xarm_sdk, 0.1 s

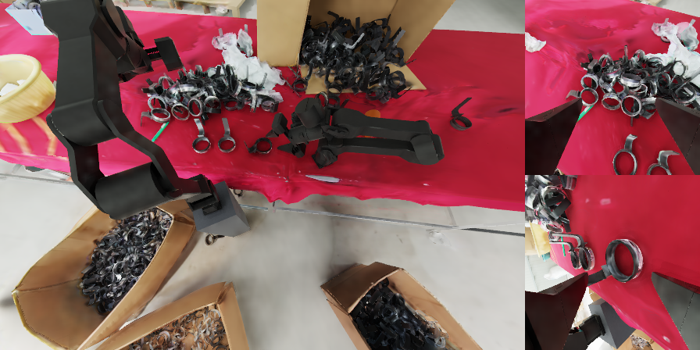R 123 -71 56, 47 61 -63, -39 -50 -77, 75. L 354 229 270, 75 -1 -66, -1 -100 0, 86. Camera -187 109 546, 37 -16 -92, -39 -92 0
right.set_servo_cartesian([122.7, -70.7, 56.4, -129.3, 0.0, -37.7])
right.set_gripper_position(744)
left.set_servo_cartesian([353.6, 229.0, 269.7, 179.9, -48.6, -0.7])
left.set_gripper_position(850)

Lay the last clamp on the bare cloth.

right.set_servo_cartesian([121.0, -83.7, 97.9, -130.6, -1.8, -38.2])
right.set_gripper_position(747)
left.set_servo_cartesian([353.6, 229.0, 269.7, 180.0, -48.6, -0.8])
